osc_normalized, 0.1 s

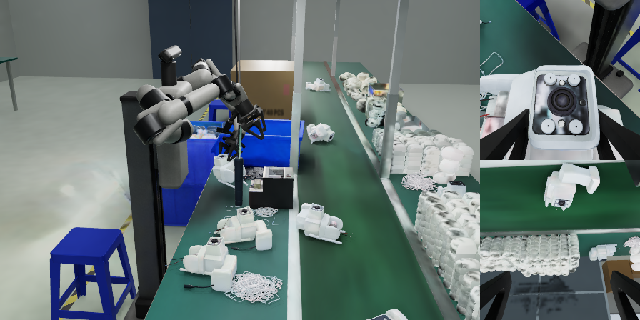R 362 -177 399, 58 -1 -81, 4 100 2, 89. L 181 150 178, -40 -59 -70, -76 64 -11, 53. Camera 440 -1755 870, -9 93 -34, 99 10 0

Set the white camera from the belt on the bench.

[0.000, 0.000, 0.000, 0.000, 0.000, 0.000, -0.99, -0.010, -0.004, -0.049, 0.000, 0.000, 0.000, 0.23]
